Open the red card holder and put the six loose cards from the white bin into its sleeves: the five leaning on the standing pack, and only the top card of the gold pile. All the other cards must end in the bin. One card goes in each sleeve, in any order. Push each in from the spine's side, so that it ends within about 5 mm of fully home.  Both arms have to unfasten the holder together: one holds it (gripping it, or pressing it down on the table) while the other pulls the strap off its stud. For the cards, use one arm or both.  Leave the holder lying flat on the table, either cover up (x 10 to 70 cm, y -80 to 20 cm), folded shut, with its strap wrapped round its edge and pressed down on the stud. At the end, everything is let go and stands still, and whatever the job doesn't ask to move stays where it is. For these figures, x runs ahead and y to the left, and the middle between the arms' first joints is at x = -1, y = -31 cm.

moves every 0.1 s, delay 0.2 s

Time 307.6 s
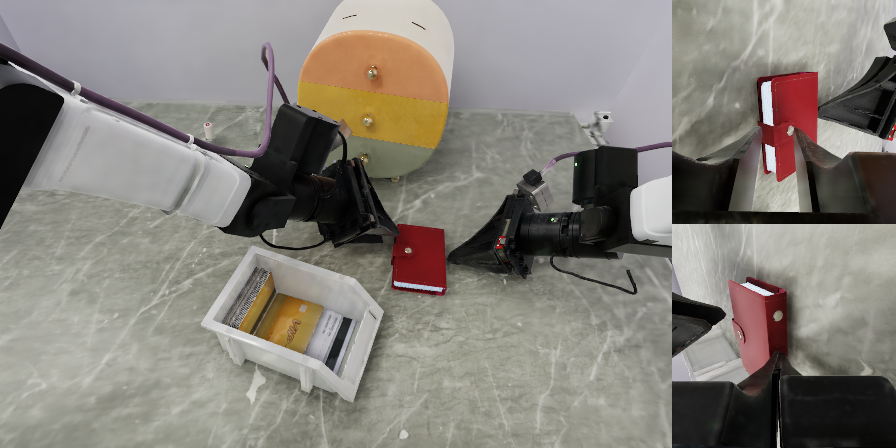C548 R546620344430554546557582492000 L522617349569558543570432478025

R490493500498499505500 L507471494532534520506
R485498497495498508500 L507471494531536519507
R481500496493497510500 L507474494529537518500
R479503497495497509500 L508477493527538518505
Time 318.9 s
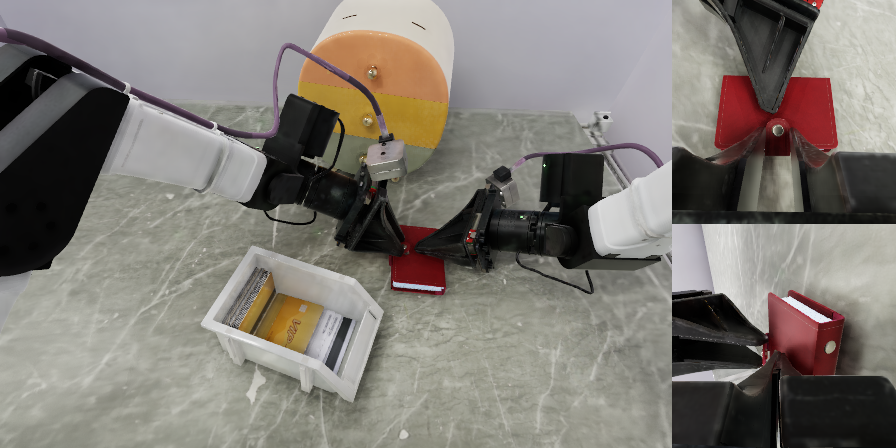C548 R534620346420541544544590496000 L528616343593533485487491401019

R504508497497502497500 L502489502503501497490
R504508497497502497500 L502490502503501497490
R504508497497502497500 L502490502503501497490
R504509497497502497500 L502491502503501497490
R504509498497502497500 L502491502503502497490
R504509498497502497500 L502491503503502497490
R504509498497502496500 L503492502503502497490
R504509498497502496500 L502492503503501497490
R504509498497502496500 L502492502503501497490
R505509498497502496500 L502492502503501497490
R505509498497502496500 L502493502503501497490
R505509498497502496500 L503494502503501498490
R505510498497503496500 L503495502503501498490
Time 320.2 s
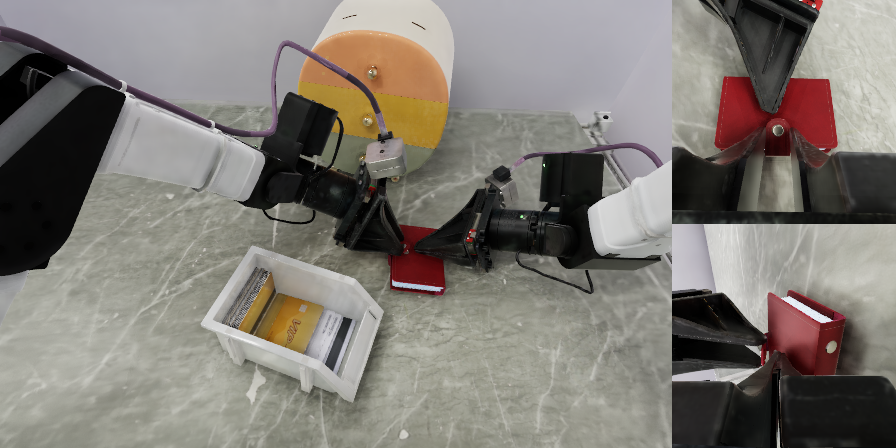C548 R533619346420540544543590497000 L528615343593532485487491401019

R505510498497503496500 L503495502503501499490
R505510498497503496500 L503496502503501499490
R505510497497503496500 L503496502
R505510497497503496500 L503496502
R505510497497503496500 L503496502
